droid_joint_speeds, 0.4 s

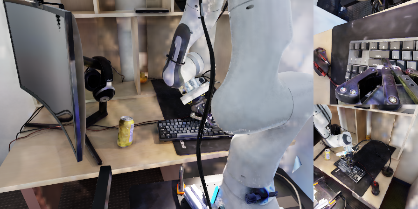R joints 13 24 -10 -130 -27 123 31, 401 -75 58, -41 -47 -78, 2 85 -52, 0. Camera -343 291 579, 87 -14 -47, -16 -99 0

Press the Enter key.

[-0.05, 0.03, -0.04, -0.02, -0.05, 0.08, -0.02, 1.00]
